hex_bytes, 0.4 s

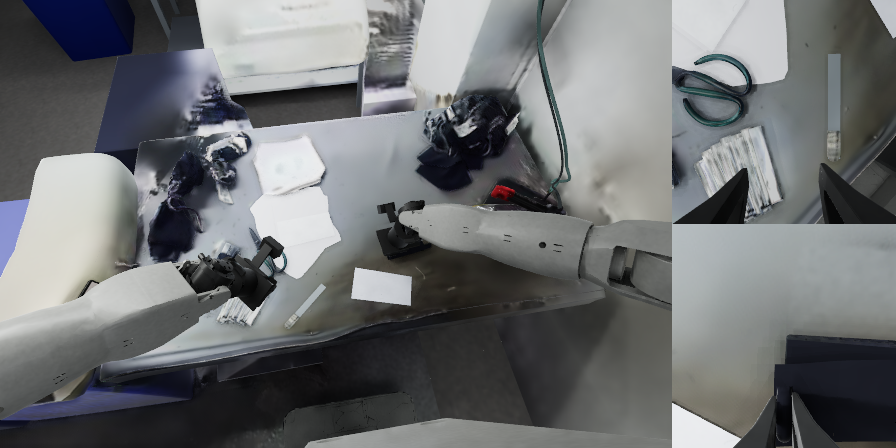R 149 856 392, -16 98 10, 95 12 30, 9. L -161 728 248, 25 92 30, 77 1 -64, 43. Base. Head -8 61. Camera 886, 0 88 48, 100 0 0

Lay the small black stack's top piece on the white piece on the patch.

8E28DB49C9698A3A4DFFF8008008008008008007F9800800800800800
